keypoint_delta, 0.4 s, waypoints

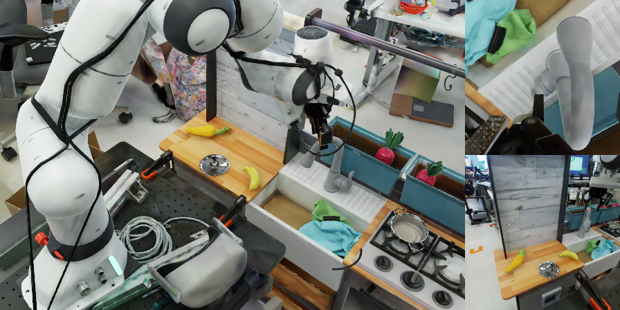R 239 837 914, 19 98 6, -22 -2 98, 56. Camera 1061, 0 70 71, 100 0 0

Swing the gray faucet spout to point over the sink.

R509518509503499502503501492
